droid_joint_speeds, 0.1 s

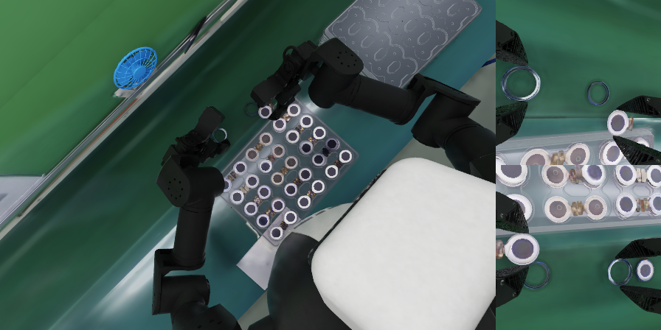R joints -30 -30 47 -101 29 33 83, 395 -68 27, -9 36 -93, 97 23 0, 42. L joints -10 25 -31 -115 -35 62 -70, 398 97 17, 18 -43 -88, -92 -38 0, 48. Camera 225 85 877, 5 -3 -100, -47 -88 0

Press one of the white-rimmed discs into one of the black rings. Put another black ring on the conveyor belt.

[0.02, -0.01, 0.00, -0.03, 0.00, 0.01, 0.00, 0.62, -0.05, -0.17, 0.01, 0.42, 0.07, -0.25, 0.22, 0.55]
